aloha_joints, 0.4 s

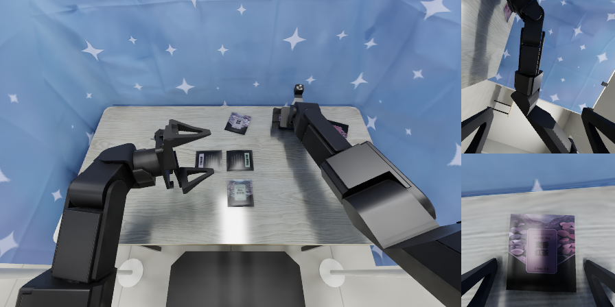R joints -33 8 28 -50 -26 -20 47, 691 -193 19, 50 -4 -87, -8 -100 0, 98. L joints -3 -11 -1 116 106 43 -67, 428 73 243, 24 -97 -8, 36 1 93, 99. Torso joints 35. Base. Camera 217 23 610, 50 0 -87, 0 -100 0
[-0.050, -0.200, -0.014, 2.019, 1.851, 0.747, -1.172, 0.99, -0.572, 0.140, 0.486, -0.877, -0.453, -0.350, 0.825, 0.98, 0.035, 0.000, 0.000, 0.000]

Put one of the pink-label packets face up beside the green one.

[-0.050, -0.202, -0.019, 2.019, 1.851, 0.743, -1.169, 1.00, -0.573, 0.136, 0.478, -0.852, -0.455, -0.347, 0.799, 0.68, 0.035, 0.000, 0.000, -0.001]
